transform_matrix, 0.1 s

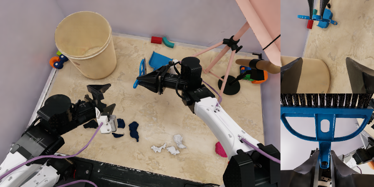R 386 51 214, 18 94 -29, -51 -17 -84, 18. L 292 146 239, 64 -67 -37, -67 -26 -70, 75. Camera 147 10 755, 32 6 -94, 19 -98 0
right matrix: 0.841 -0.510 0.180 0.386 -0.302 -0.166 0.939 0.051 -0.449 -0.844 -0.294 0.214; gripper: 0.018
left matrix: -0.373 -0.669 0.643 0.292 -0.692 -0.262 -0.673 0.146 0.618 -0.696 -0.365 0.239; gripper: 0.075

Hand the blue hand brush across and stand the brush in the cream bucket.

right matrix: 0.872 -0.485 0.062 0.380 -0.129 -0.105 0.986 0.070 -0.472 -0.868 -0.154 0.252; gripper: 0.000
left matrix: -0.566 -0.570 0.595 0.301 -0.645 -0.144 -0.751 0.135 0.514 -0.809 -0.286 0.275; gripper: 0.076
